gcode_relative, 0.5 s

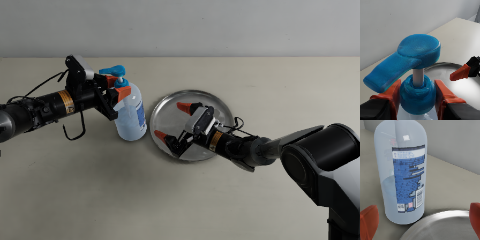R 397 19 107, 53 83 -16, 84 -54 1, 99. L 434 141 204, 61 -73 -31, -77 -64 1, 37. Camera -1 -12 727, 54 1 -84, 2 -100 0

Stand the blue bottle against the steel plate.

T1 G91 G1 X-4.8 Y10.3 Z-8.9 A0.8 B0.7 C2.2 S99.4
T2 G91 G1 X1.3 Y-0.3 Z-0.1 A-0.5 B-0.2 C0.1 S0.0
